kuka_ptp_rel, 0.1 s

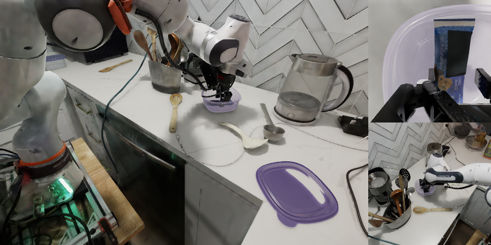R joints 114 -37 -125 -102 -20 129 25, 651 -171 24, 14 22 -97, 52 82 26, 52. Camera 48 -600 413, 55 61 -58, 74 -67 0

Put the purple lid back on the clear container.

PTP_REL {A1 -0.40, A2 0.53, A3 0.49, A4 0.22, A5 0.46, A6 -0.70, A7 -0.15}
GRIP(51.6)
